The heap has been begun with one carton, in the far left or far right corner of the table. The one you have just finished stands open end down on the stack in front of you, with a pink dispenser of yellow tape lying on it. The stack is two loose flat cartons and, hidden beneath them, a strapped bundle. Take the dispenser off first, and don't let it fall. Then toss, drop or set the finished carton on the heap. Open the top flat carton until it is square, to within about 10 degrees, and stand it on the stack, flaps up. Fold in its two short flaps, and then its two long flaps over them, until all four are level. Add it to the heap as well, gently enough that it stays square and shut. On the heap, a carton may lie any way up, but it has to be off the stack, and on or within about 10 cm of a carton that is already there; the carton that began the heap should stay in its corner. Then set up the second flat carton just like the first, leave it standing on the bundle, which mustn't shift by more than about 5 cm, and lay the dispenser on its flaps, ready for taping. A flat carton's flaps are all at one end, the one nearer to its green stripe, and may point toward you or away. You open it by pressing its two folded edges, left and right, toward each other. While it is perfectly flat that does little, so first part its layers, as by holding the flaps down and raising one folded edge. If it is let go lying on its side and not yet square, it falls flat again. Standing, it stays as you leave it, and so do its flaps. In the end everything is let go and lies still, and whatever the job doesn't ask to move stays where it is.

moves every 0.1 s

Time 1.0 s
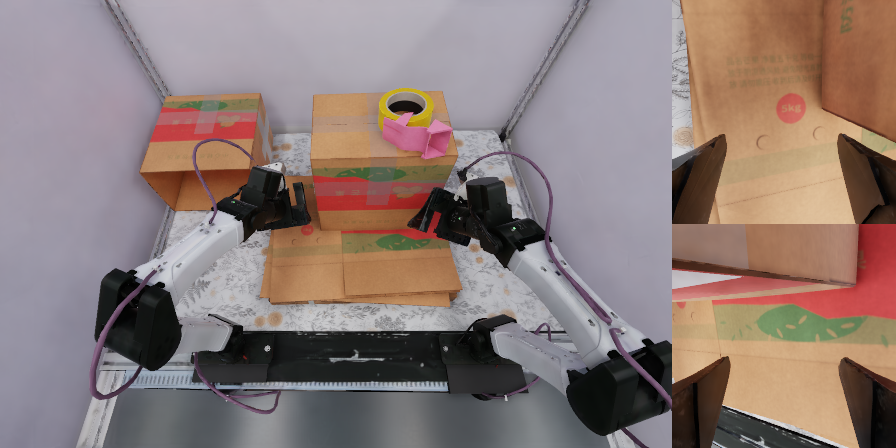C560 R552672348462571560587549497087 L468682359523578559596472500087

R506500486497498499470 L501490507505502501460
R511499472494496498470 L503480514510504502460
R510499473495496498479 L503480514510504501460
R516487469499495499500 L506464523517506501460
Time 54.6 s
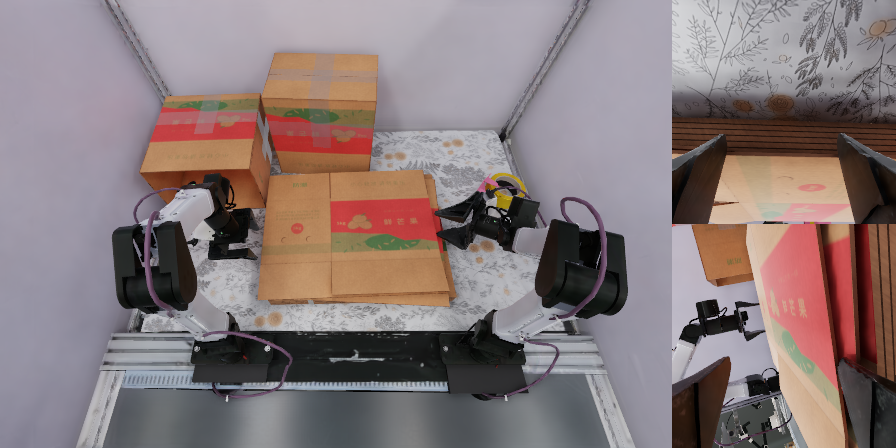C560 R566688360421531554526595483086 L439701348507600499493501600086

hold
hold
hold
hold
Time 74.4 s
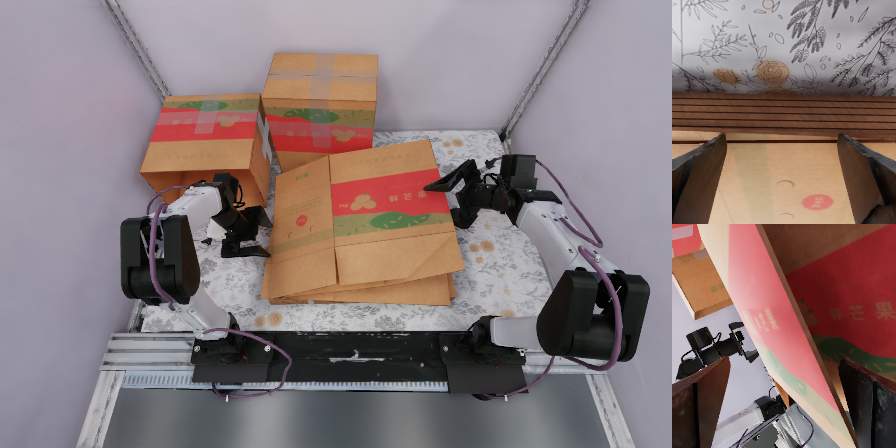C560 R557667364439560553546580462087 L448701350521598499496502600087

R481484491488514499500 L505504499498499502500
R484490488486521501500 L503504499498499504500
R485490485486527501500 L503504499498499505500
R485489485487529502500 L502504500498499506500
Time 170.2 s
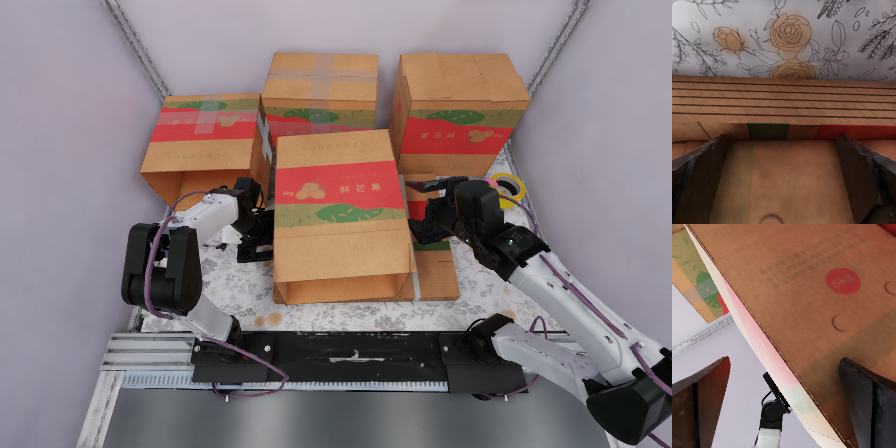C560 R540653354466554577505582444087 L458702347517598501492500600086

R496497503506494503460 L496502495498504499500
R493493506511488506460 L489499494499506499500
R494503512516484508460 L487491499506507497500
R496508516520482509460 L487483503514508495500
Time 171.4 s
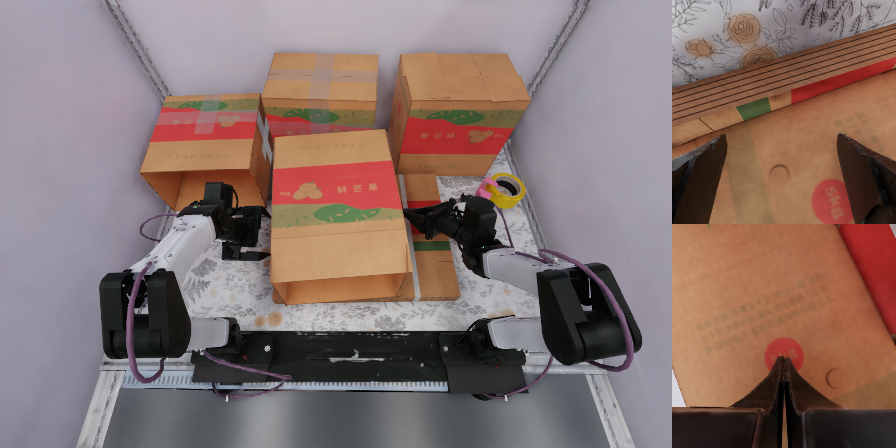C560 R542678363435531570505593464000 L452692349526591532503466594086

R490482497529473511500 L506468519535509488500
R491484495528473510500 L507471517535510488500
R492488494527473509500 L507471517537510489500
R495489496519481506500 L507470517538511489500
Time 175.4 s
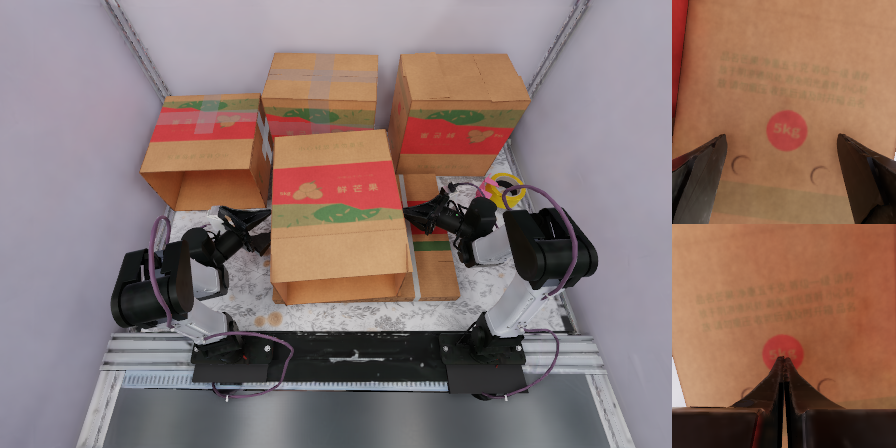C560 R539678364416507554500599487000 L456680355562509578497401515086

R489501498499498500500 L512500501499504499500
R485501496499497500500 L516500501499506499500
R485500493499495501500 L518499498500508499500
R486499492499494501500 L516499497500509499500
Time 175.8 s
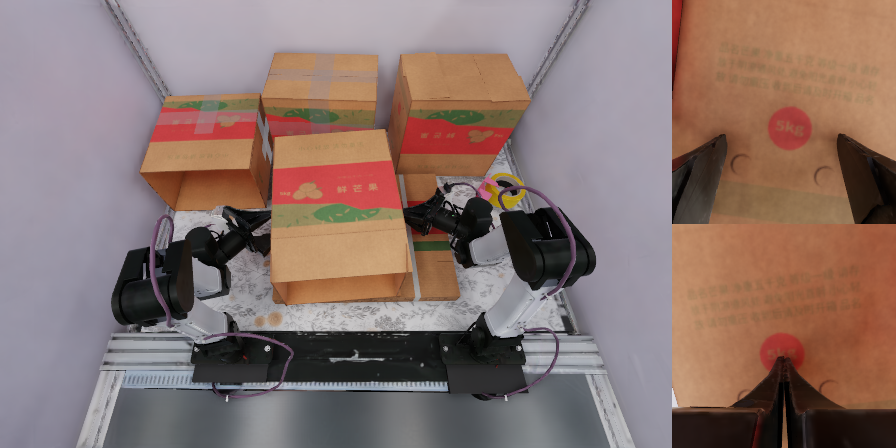C560 R536678363415507552501599488000 L458680355564510576496401516086

R488500491498493501500 L515500495499509498500
R485501489497492501500 L518501493497511498500
R486496488496492501500 L518497492495511497500
R486490487495493501500 L518492490493511497500
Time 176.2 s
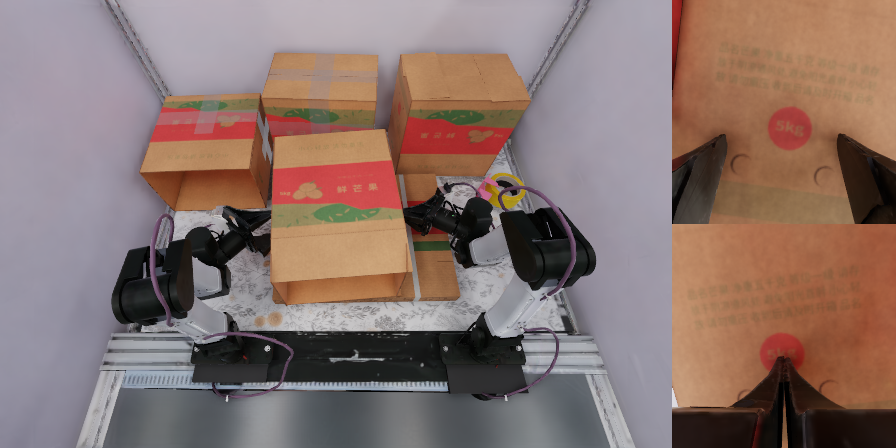C560 R537677363415507552501599487000 L458680355564510576496401517086

R486479485495492501500 L518482489493511497500
R485470483496492501500 L517472487495511497500
R486469481494491501500 L517468487495511497500
R486473480491490501500 L517468487494511497500
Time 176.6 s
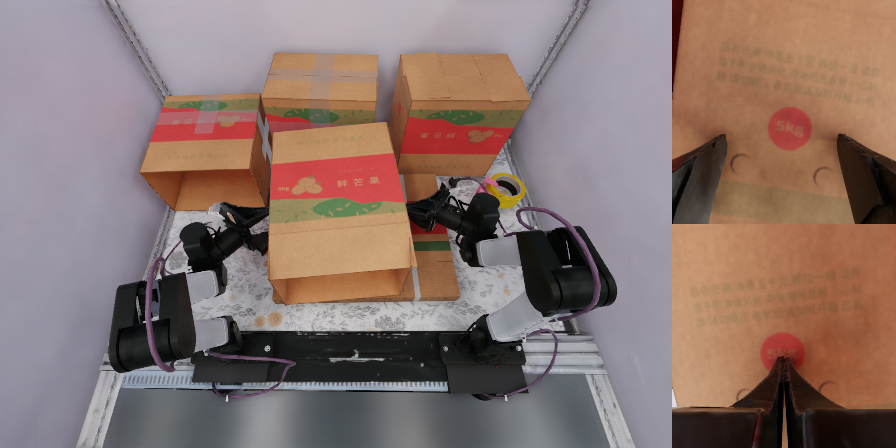C560 R537669361416507553501599488000 L459673353565512576495402519086

R487481480487490501500 L518474486491512497500
R487486480484490501500 L519479484488512496500
R489488479482490501500 L520482482487513496500
R490487479481490501500 L521482480486513496500
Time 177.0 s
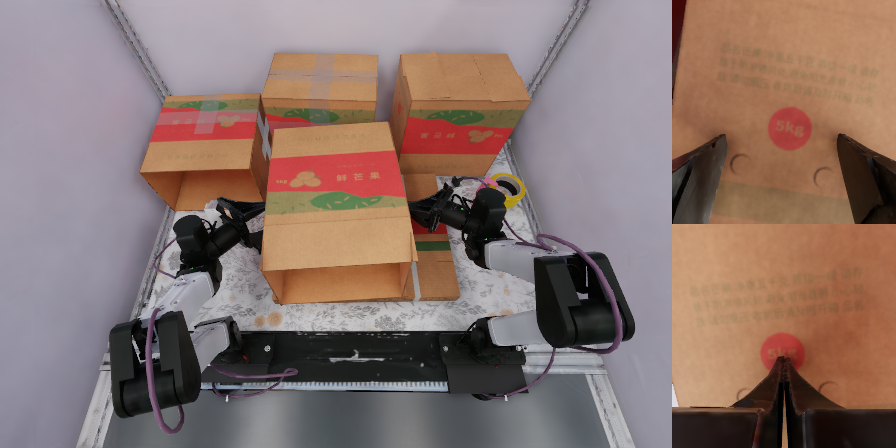C560 R537664359416513553502598479000 L459667352564518575493404528086

R491485478480490501500 L521480479486514496500
R491483477480490501500 L522477478487514496500
R492482477479490502500 L522475479486514496500
R493482478478490502500 L523473479486514495500
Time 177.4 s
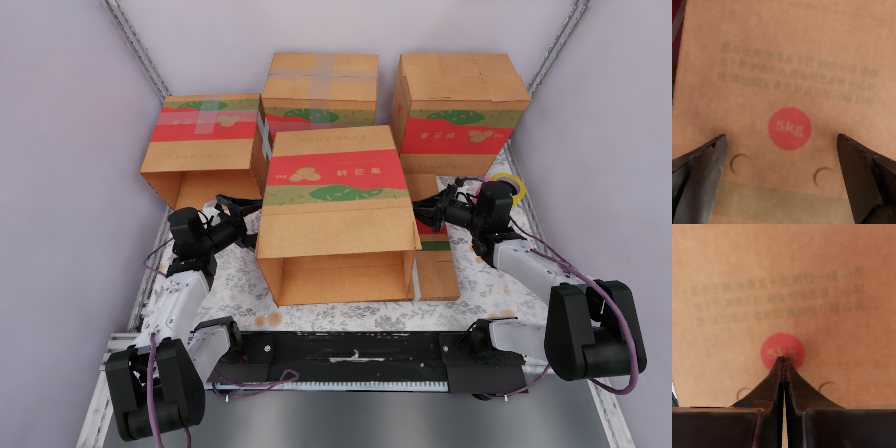C560 R538660356417520551503594467000 L460663350565526571492409541086

R494480480477490502500 L523470482486514495500
R494478481477490502500 L523470483485514495500
R494475480477490503500 L523469484485513495500
R493475478477490503500 L522469485485513495500
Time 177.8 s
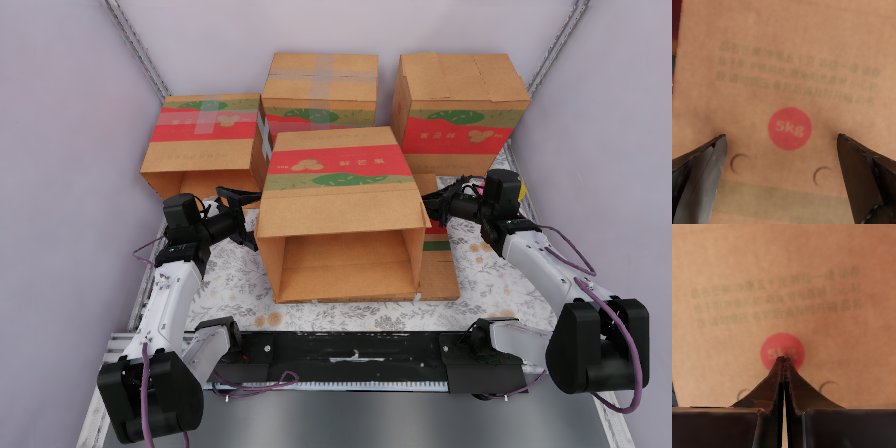C560 R540654356418530549503588452000 L462656349568534565492416553086

R493475477476490504500 L522472486483513494500
R493474477476490504500 L522473486481512494500
R494474477475490504500 L522473486481512493500
R494474477475490504500 L522473485480512493500
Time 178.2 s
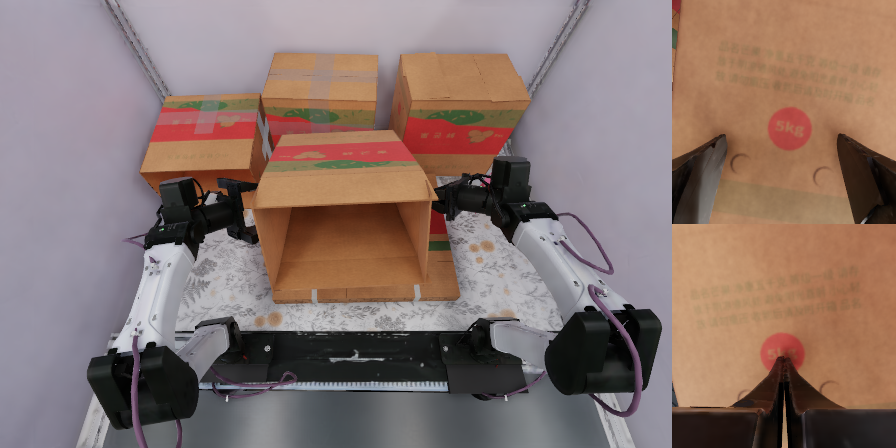C560 R541648355420539544504578438000 L463649349570542557491425566086

R493476478473490505500 L522473485479511492500
R493478478472491505500 L522473485478511492500
R494480478470491506500 L523474484477511492500
R494480478470492506500 L523475484476510491500
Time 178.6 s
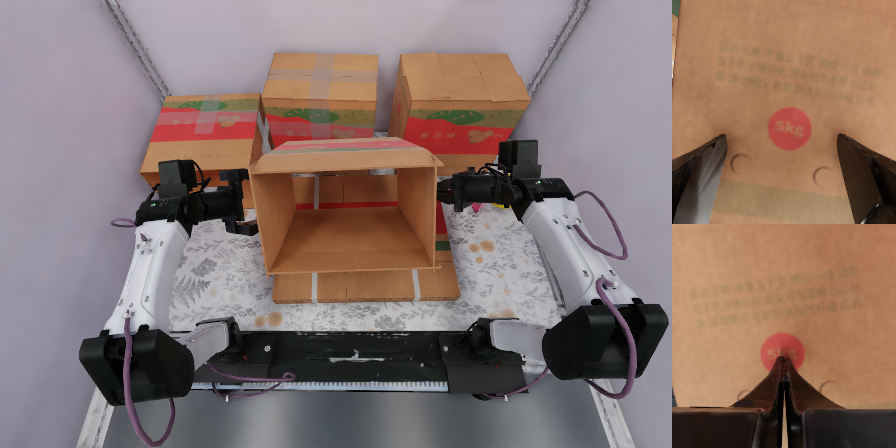C560 R543643355421548538505567426000 L465645349572550548492437577086

R495481479469493506500 L524476485475510491500
R494481480468493506500 L523477485475509490500
R495482481468494506500 L524479486474509490500
R495485482467495506500 L524480486474508489500
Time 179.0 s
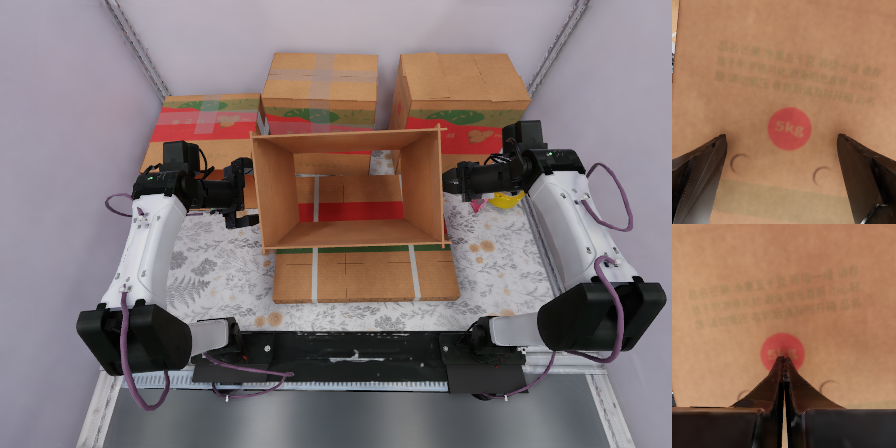C560 R545639354422557525506547412000 L467641350574558534492457590086

R495488483468496506500 L524482486473508489500
R495489485468496505500 L524482486473508488500
R495492487472497505500 L524484486473507488500
R496495489476497505500 L525487486473507488500
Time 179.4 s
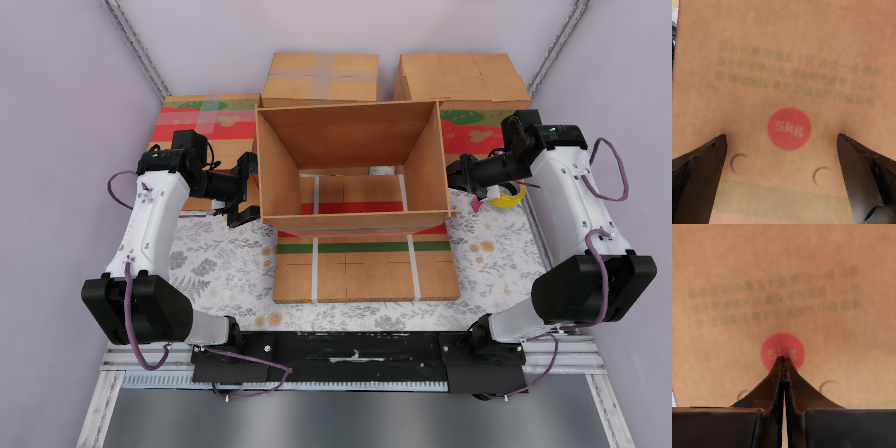C560 R547638354423562513506528404000 L469641350576562519493479597086

R496498489479498505500 L526489487474507488500
R496499491480498505500 L526489490475506487500
R494506493480498505500 L523496492478506488500
R492514494480498506500 L522503492481505488500
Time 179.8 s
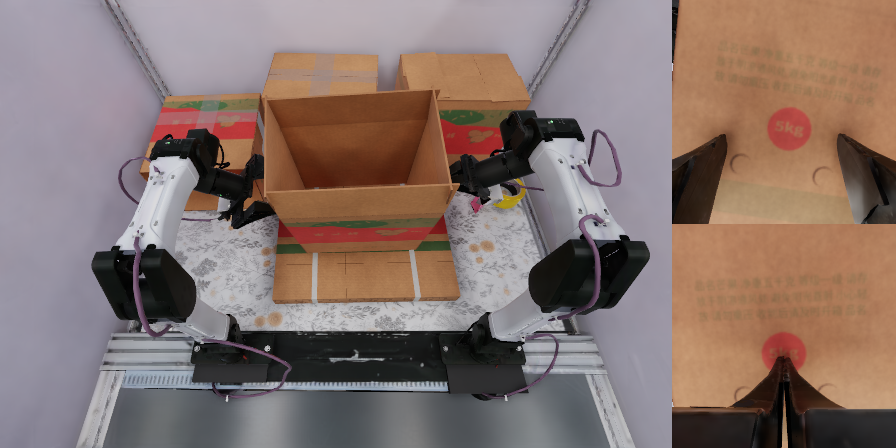C560 R549642355424565507506517402000 L471645351577564506494498600086

R491520495479498505500 L520506493484504489500
R491523497479498505500 L519509495486504489500
R491521500480499504500 L518509498487504490500
R491519503482499504500 L516508504489503491500
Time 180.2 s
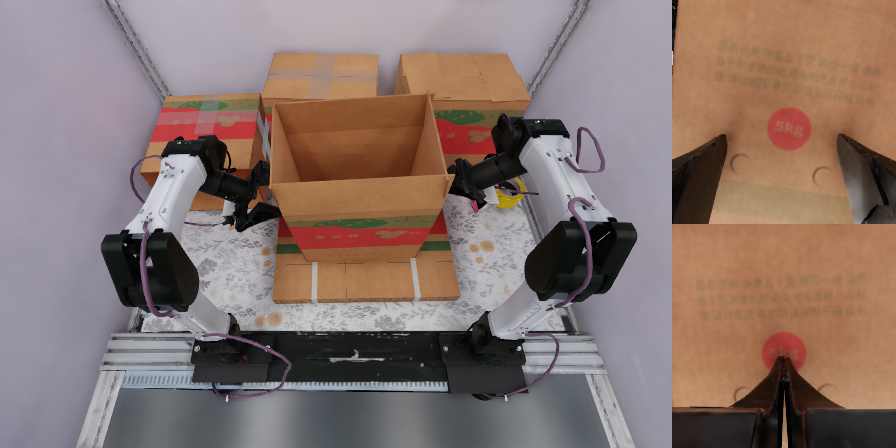C560 R549648357425566501506508400000 L471651352577564500494507600086

R491516504483499503500 L515506507492503493500
R491516506484498502500 L513508505491504495500
R496513505487498500500 L508507498492504499500
R502510500489499498500 L503507492493504501500
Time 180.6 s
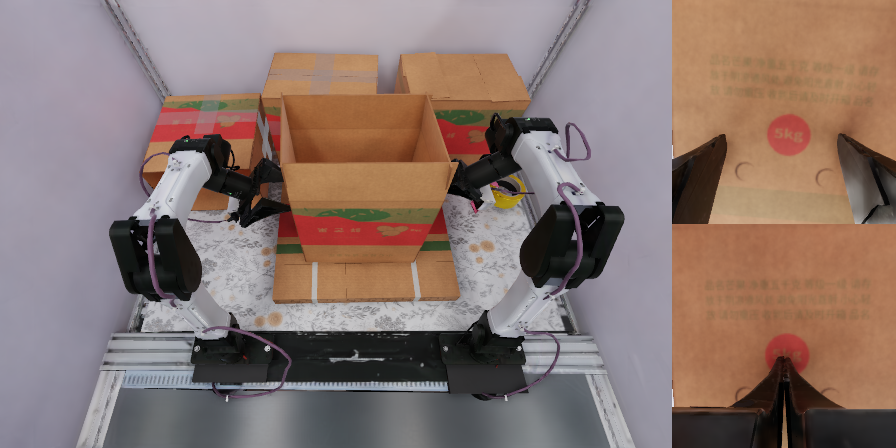C560 R550654361426567496506500400000 L471654357579562499494509599086

R509508497493499496500 L495507488493504504500
R514507497495499494500 L490507487494504506500
R515505497496500495500 L488505487493503505500
R516503498496500496500 L488501490494502504500
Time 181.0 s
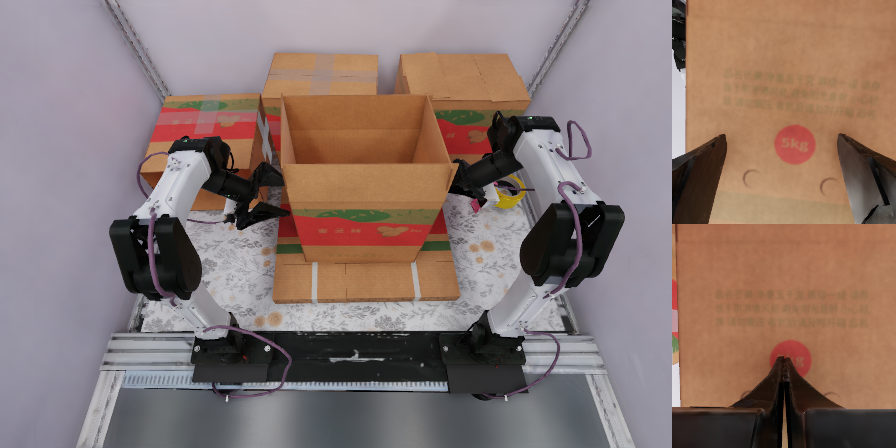C560 R553656362429571497507503400000 L469657356575566497496510599086

R514502496495501498500 L488498494495501502500
R512500496496501499500 L490495496495501501500
R511499495496501499500 L491495497496501501500
R510498495496501500500 L492495496495501501500
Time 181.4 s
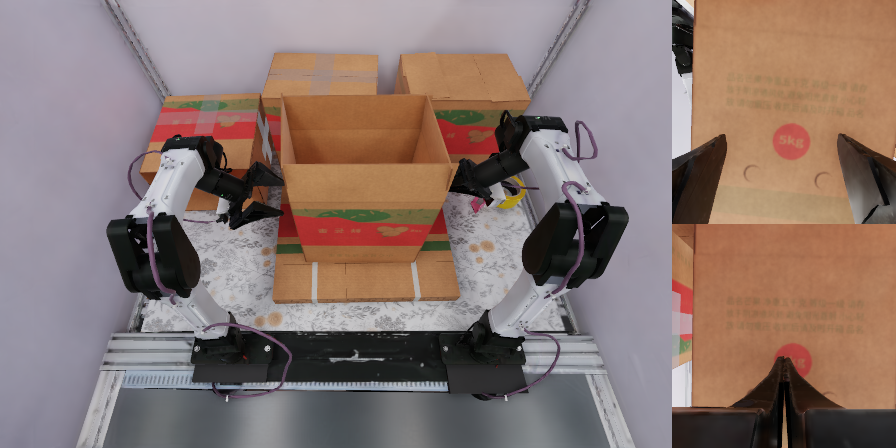C560 R557656362431573499506505400000 L465657356573568497495509599086

R510497495496501500500 L492495496495501501500
R508496494496501500500 L494494496495501500500
R505496494496500500500 L496495495495501499500
R502495493495500500500 L499495494495501499500
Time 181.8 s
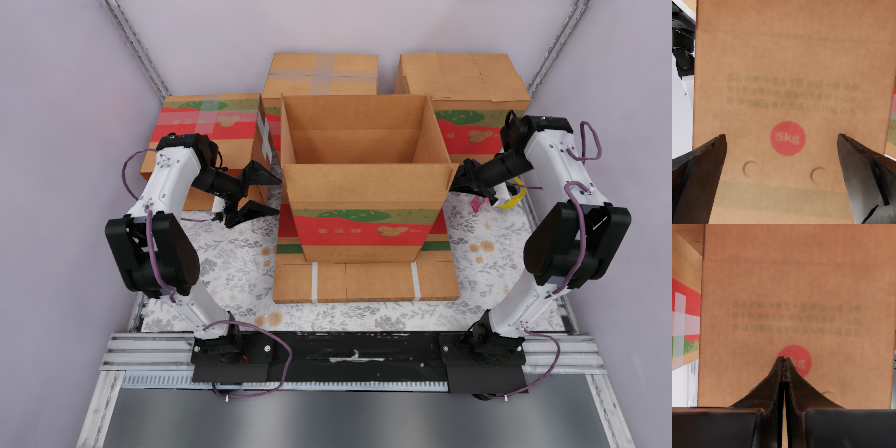C560 R559657363432573501506506400000 L463657357572569498495509599086

R501495493495500501500 L501495494495501499500
R501495493495500501500 L502495494495501499500
R501495493495500501500 L502495494495501499500
R500495493494500501500 L502495494495501499500
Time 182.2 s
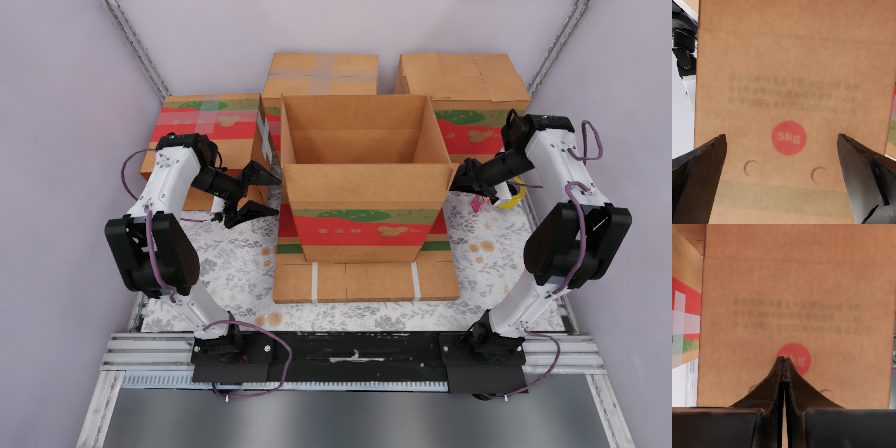C560 R559656363432573501506507400000 L463656356572569497495510599086

R500497493494501501500 L502496495496501499500
R499500494495501501500 L502498496496501499500
R500502496496501501500 L501499497497501499500
R500503498497500501500 L501499498
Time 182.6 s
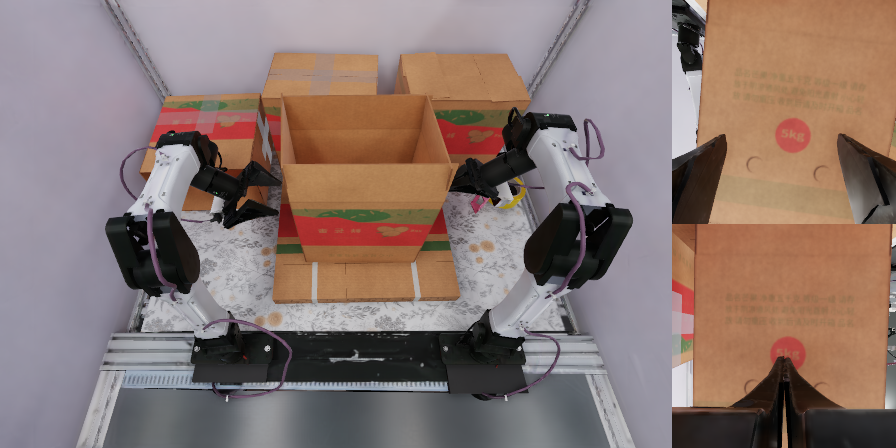C560 R559655361432573499506504400000 L463656355573568494495513599086

R500503499
R499503500
R499503501
R499503501
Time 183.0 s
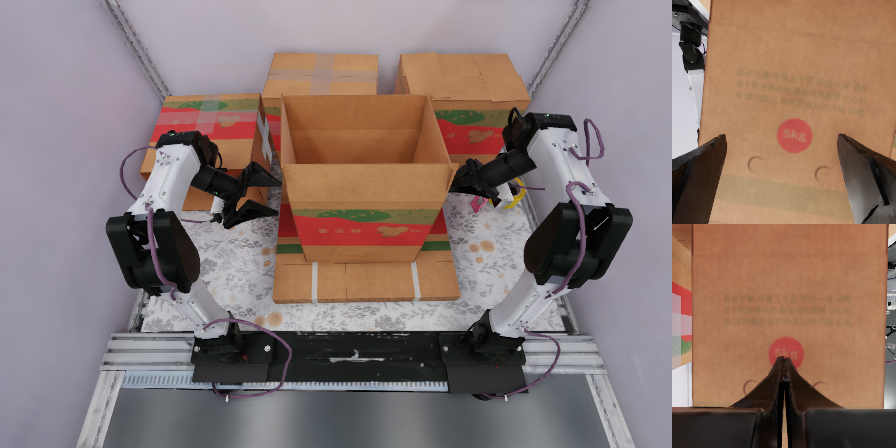C560 R559655361432573498506502400000 L463656355573568493496514599086

R499502501
hold
hold
hold
hold
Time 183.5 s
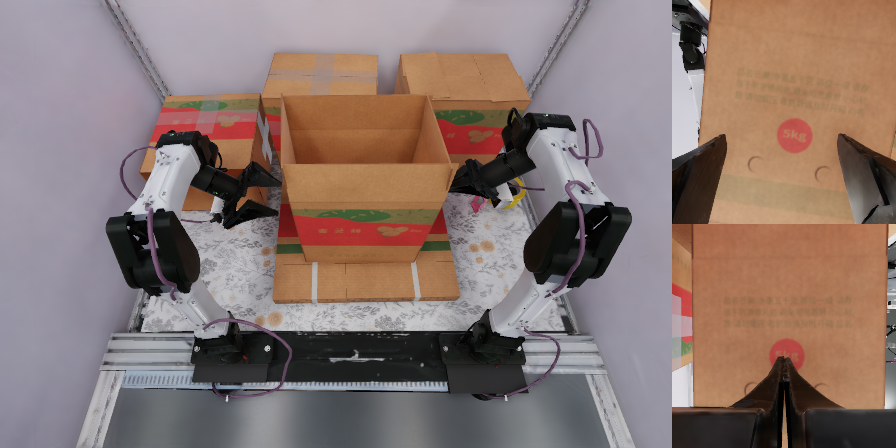C560 R560655361432573497506502400000 L463656355573568493496514599086

R499496498509501501500 L500496506509499500460
R500493495517501501500 L500493511518499501460
R500487494526501501500 L500489516525499502460
R501476496534502500500 L500486516529499502460
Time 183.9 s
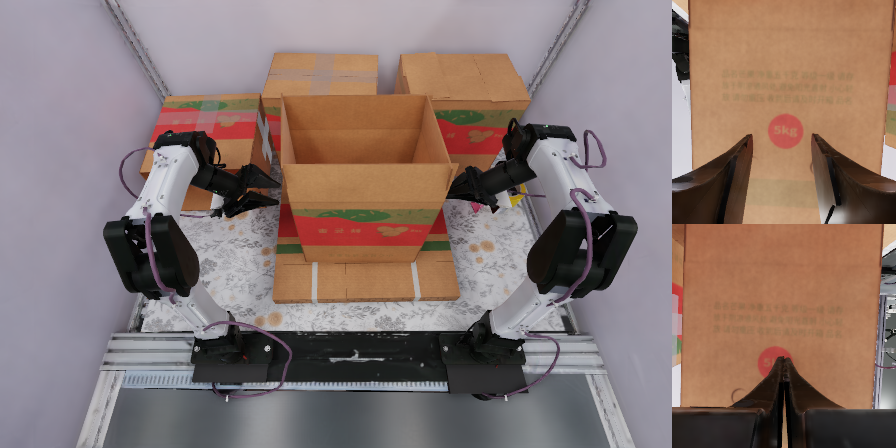C560 R559657358431572504505510401000 L463654358572570503496500600037

R501472499538502500500 L500485516530498502460
R501475501538502500500 L499487518530498501471
R502477503537501501500 L500487519531498501494
R503477504537501501500 L500486522531498501500
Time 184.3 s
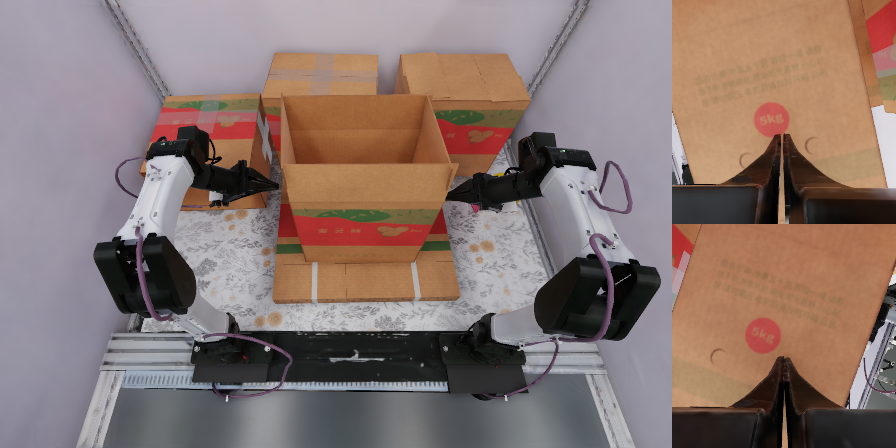C560 R559652354432568526503538407000 L463651361570568522496473596000

R502476503537501501500 L500484521531498501500
R502474501537501500500 L500482522532499500500
R501472500537501500500 L500482520531499500500
R502471500537501500500 L500481519531499500500
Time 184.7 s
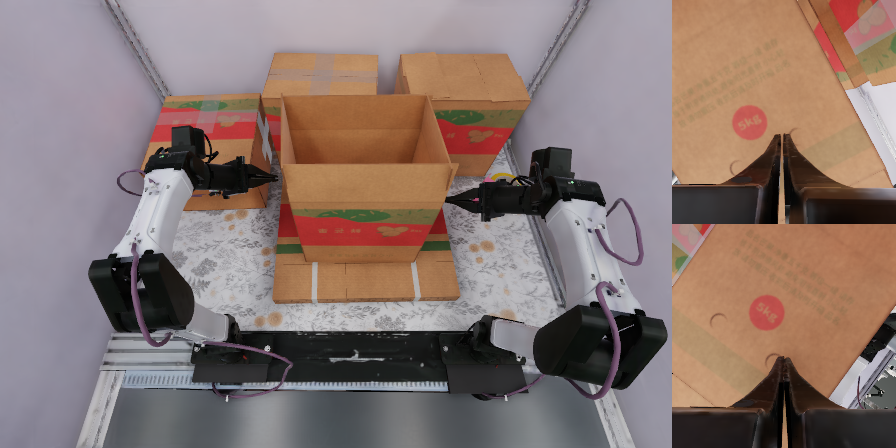C560 R559648351432558545502562422000 L462649366568561540496449586000

R502472500536501500500 L500480519532499500500
R502472499535501501500 L500478519533499501500
R502471499535502501500 L500477519534499501500
R502470498536502501500 L500476519534499501500
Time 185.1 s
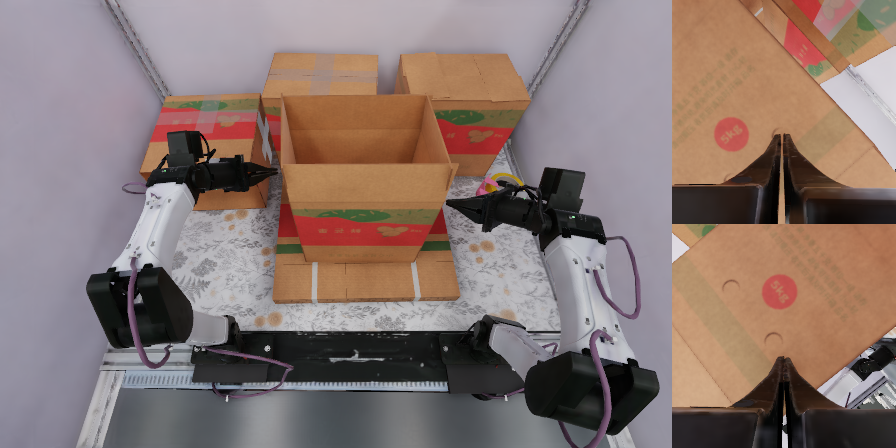C560 R560645348433546558501578438000 L462647370567552553496431573000

R502467497537502500500 L500475519534499501500
R502464497538501500500 L500474518535499501500
R502464496537501500500 L500471518536500501500
R501466494536501500500 L501470516537500502500
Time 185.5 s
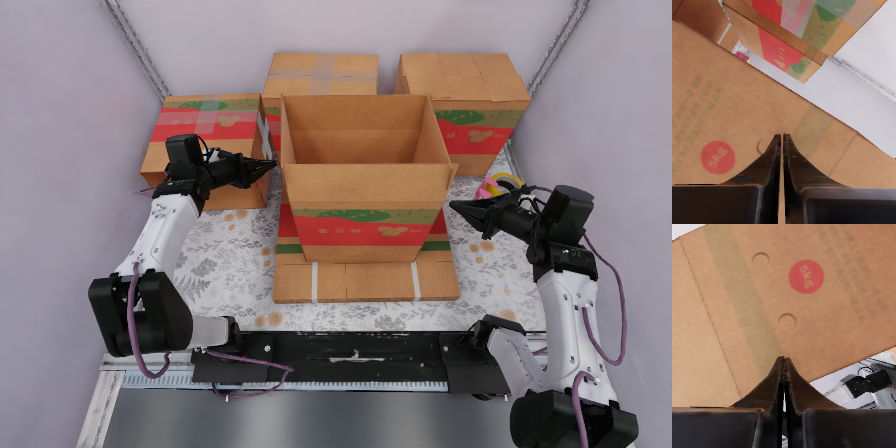C560 R560641345434528569499592462000 L461644375566538565496415553000

R502474498526503499500 L500468516538499502500
R504481502517504499500 L500468515538498502500
R498482506511504499500 L508477510527498501500
R492487508507505499500 L515484505516498501500
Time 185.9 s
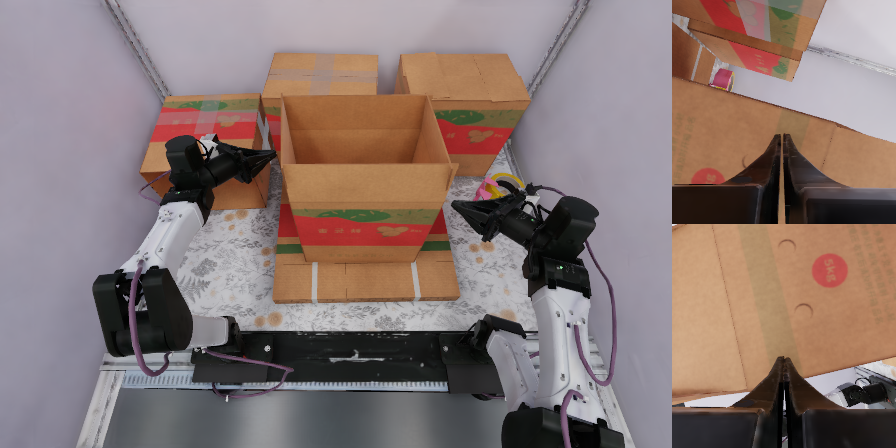C560 R559637344434516574498597477000 L462640379565519573498404527000

R486489508507505499500 L520490503509498500500
R483488508507506499500 L519494504506497500500
R484488508507506499500 L517495504505496499500
R485486506508505499500 L517496503505496499500
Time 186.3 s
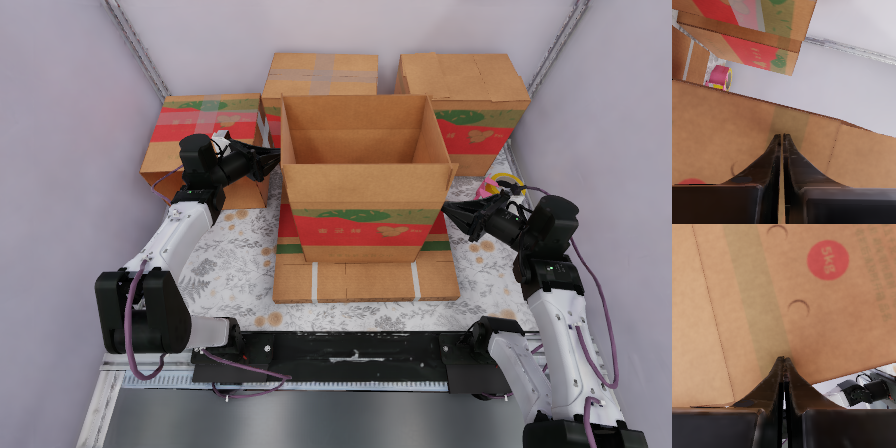C560 R552639344433518572500597475000 L469639379567518573499403525000

R489485503509503499500 L513496502505497499500
R492486500508500500500 L509498499504499499500
R500487497508497500500 L502498495504502499500
R506488494508495501500 L496499493504504499500
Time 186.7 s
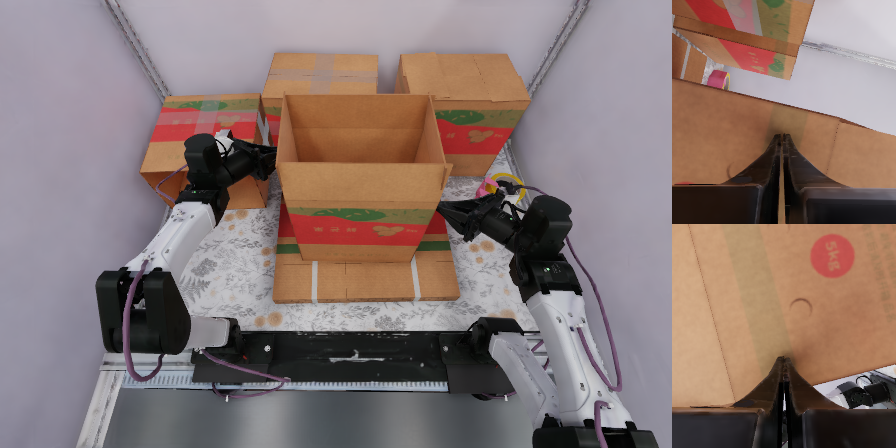C560 R550638343433518572500597476000 L471638380565517574498403524000

R511487496508497501500 L491499494504503499500
R514487498508499500500 L489499495504503499500
R512489500508500499500 L486500497504500500500
R510489501507501498500 L487500499504499500500
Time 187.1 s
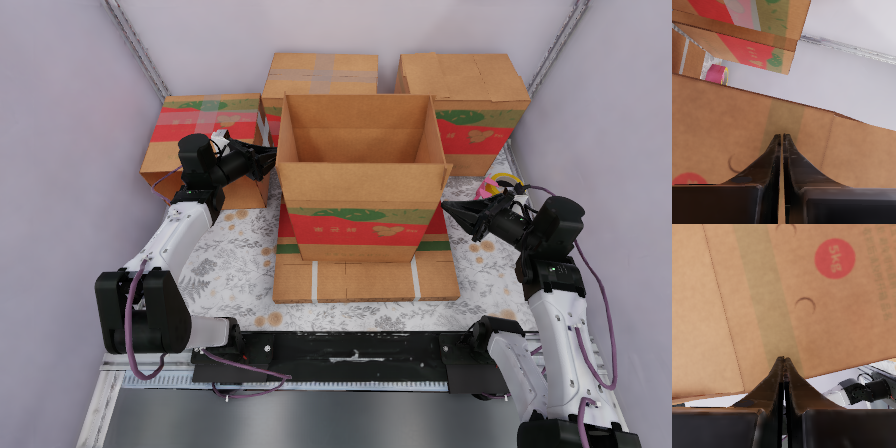C560 R555637343432516572498597477000 L468638379567516572497403524000

R509490501507501498500 L489501499504499501500
R508490502507502498500 L490501499504499501500
R509489503507502498500 L490501499504499501500
R510489504506502498500 L489501500503499501500
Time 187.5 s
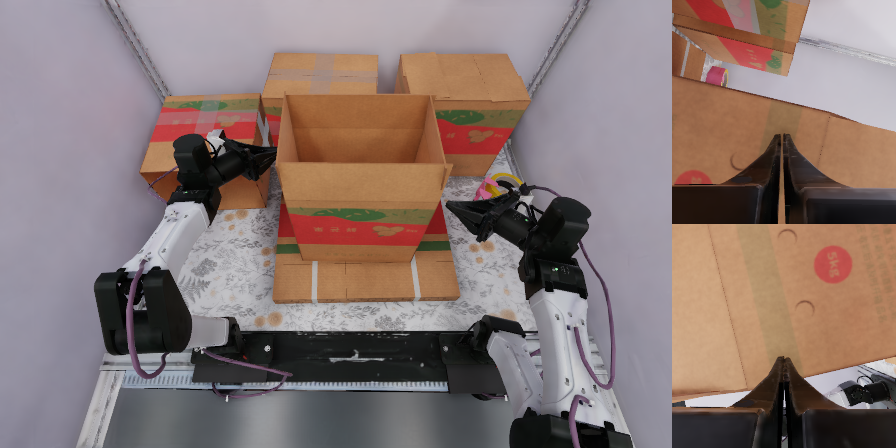C560 R557637343433515573498597478000 L466638380567516573497403524000

R508489504506502498500 L491501500503499501500
R505489503506501498500 L493501500503499501500
R502487501507501498500 L496500500504499501500
R501487501508501497500 L497500500504499501500
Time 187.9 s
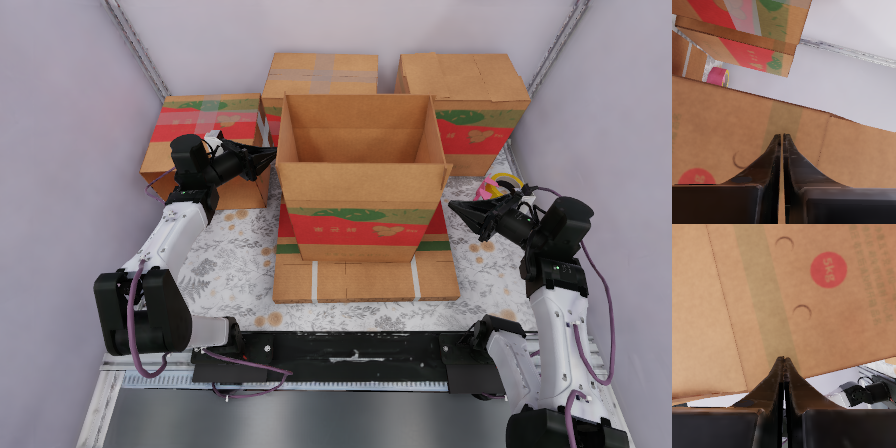C560 R558638344434516573497597477000 L465638380566516573497403524000

R501487501508501497500 L496500500504499501500
R501487501508501497500 L497500500504499501500
R502487502507501498500 L497500500503499501500
R502488502507501498500 L499498500503500500500
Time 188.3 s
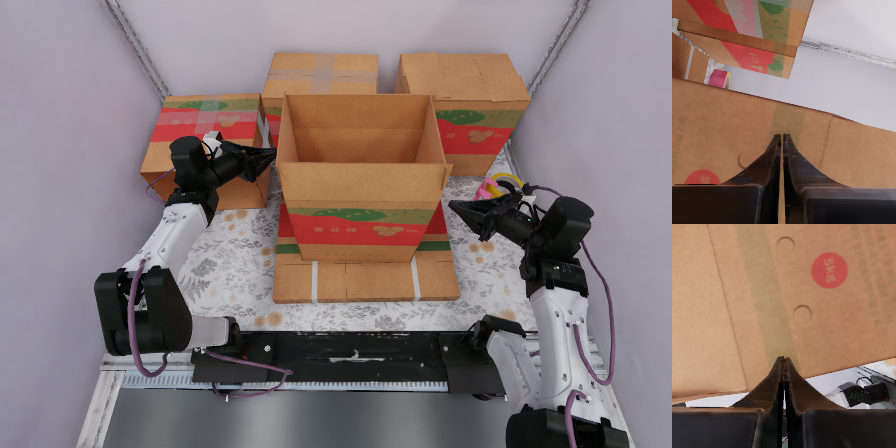C560 R559638344434515574498598478000 L464639380566516574497403523000

R502489502506501498500 L500497500
R501491501505501499500 L500497499
R500495501
hold
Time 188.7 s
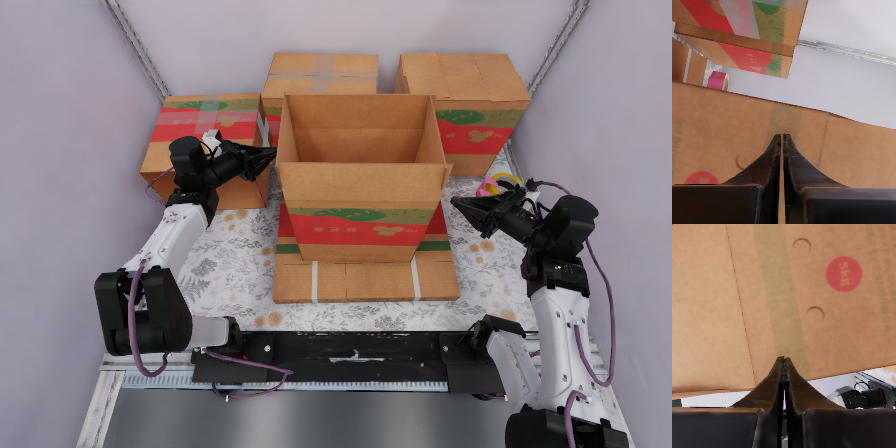C560 R559635344434512574499599483000 L464638380566514574498402521000

hold
hold
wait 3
R500502500
R501502500
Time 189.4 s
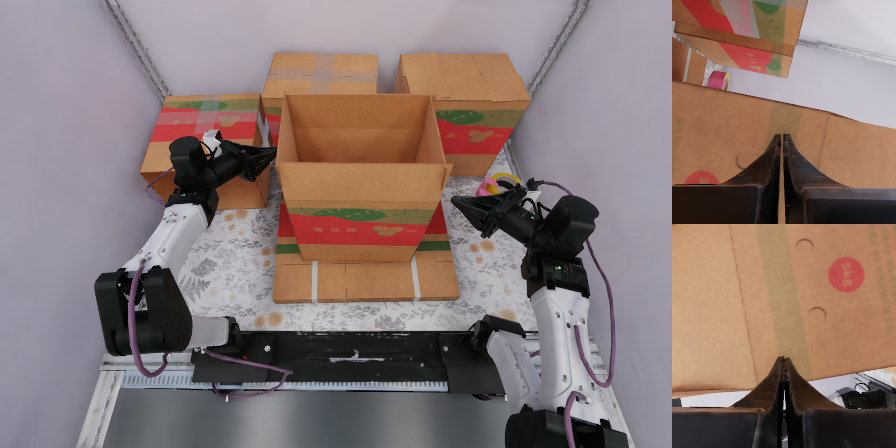C560 R559635344435512575499599484000 L464638380566514574498402521000

R501502500
R500503500
R499503500
R500502500
R500503500
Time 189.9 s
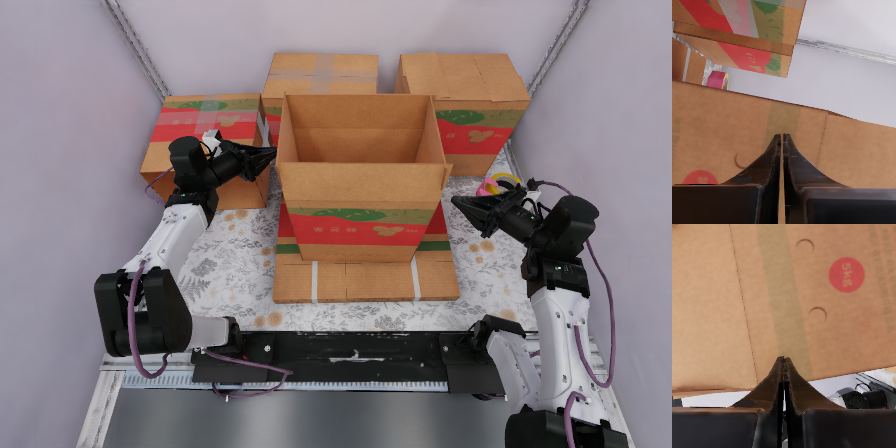C560 R559634344435512575499599483000 L464638380566514574498402520000

R499497505499498499500 L502499494498503501500
R498490510500496498500 L503496488496506502500
R497478520501494496500 L505484481497509503500
R495467526503491495500 L505471476500511505500
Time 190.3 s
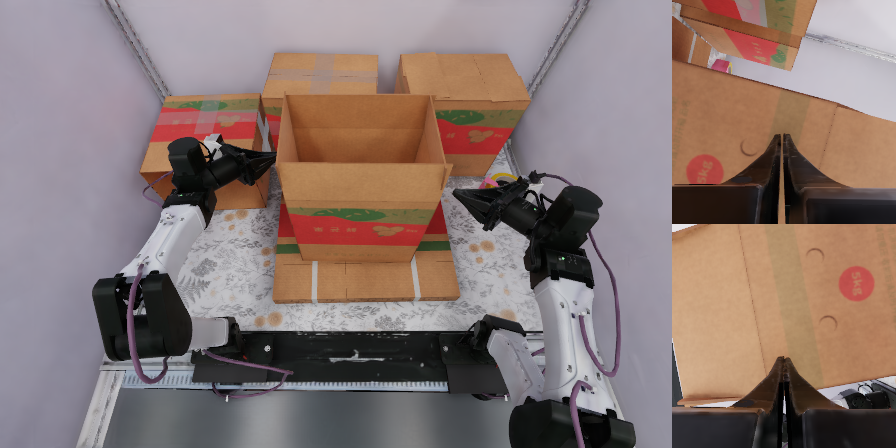C560 R560631349434513574500599483000 L464638376569518570498404527000

R492460531504488494500 L506453473505513506500
R490457532504486494500 L506445470507515506500
R486457530503484493500 L509445470506516506500
R482459527502483493500 L511450472505517507500
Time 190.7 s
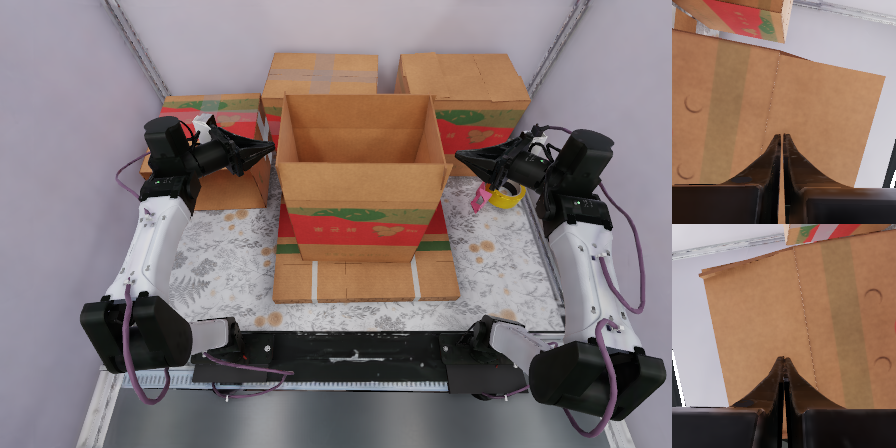C560 R559617362428515568507599485000 L465621369576516562505402519000

R470469515500481492500 L524464484502517508500
R460482506497480491500 L534477495499518509500
R466496496495484493500 L531495503496514508500
R465507494493489491500 L536512505492511510500
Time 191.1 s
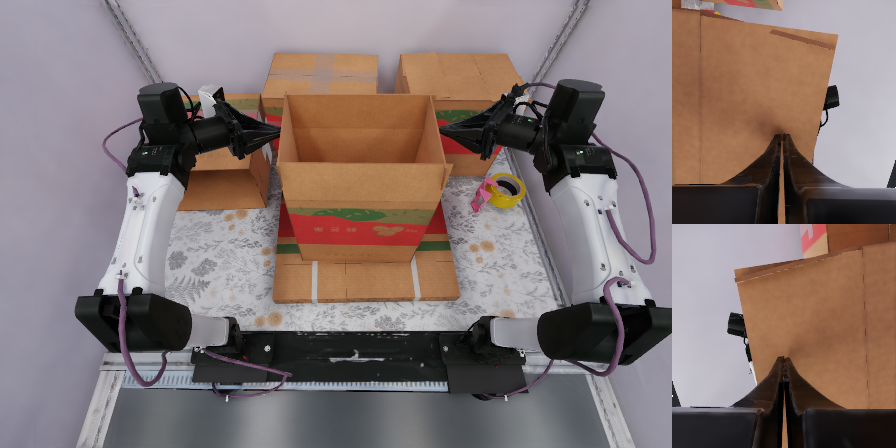C560 R548609367419520555516598487000 L473611366584520551514402516000

R465515495492494488500 L537518503492506513500
R468513497494495488500 L532513503495503513500
R468521498493496485500 L534520503495502516500
R473529500492499483500 L529529506493500518500
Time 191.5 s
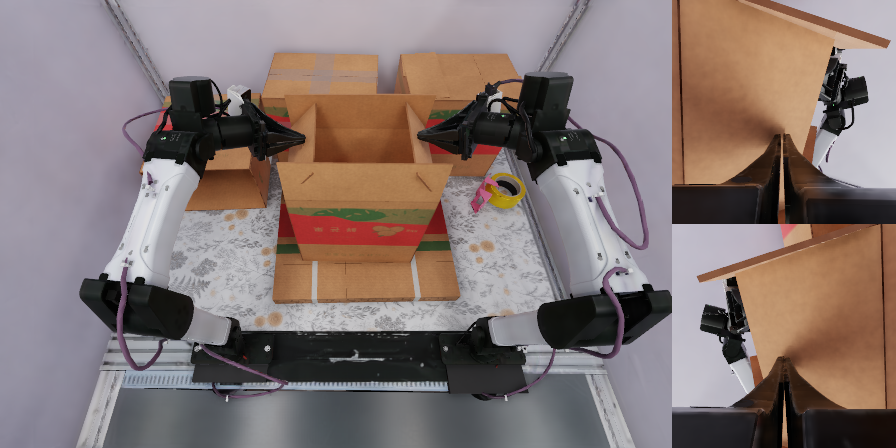C560 R538612366419532548526595481000 L483614365584532544525405521000

R479527500493500485500 L523527508494499516500
R481533499494500486500 L521533509495499516500
R487535501496500487500 L516537509497499515500
R490536500497499490500 L512537508499499512500
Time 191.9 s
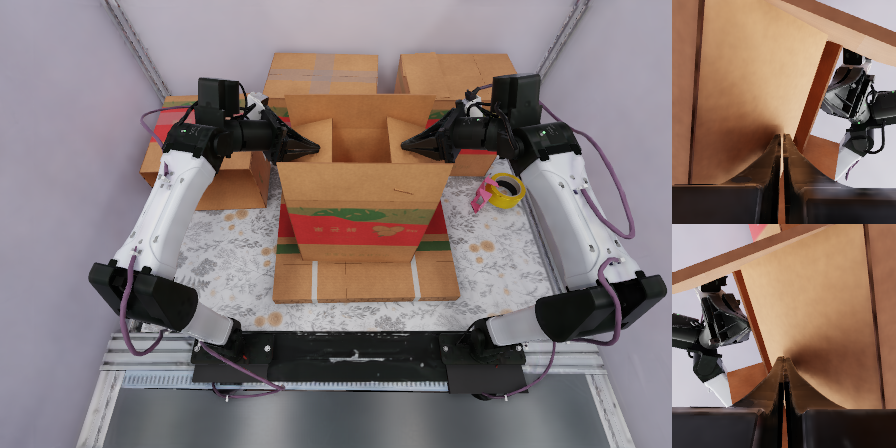C560 R532619366423544546537590476000 L489621365580544541536410526000

R492540500497498492500 L510538507500500509500
R496535498496497495500 L505533506499500507500
R497522496497497497500 L503522504500501506500
R499511493498494498500 L501513502501502507500
